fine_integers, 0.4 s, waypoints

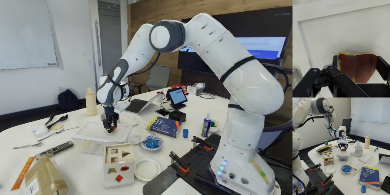R 631 159 143, -4 -5 -100, -47 88 -2, 65. Camera -99 561 659, 68 -64 -34, -67 -74 3
63058,15915,14315,7433,-30035,568,6455

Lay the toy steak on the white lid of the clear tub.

63597,16069,13484,7436,-30243,546,2518
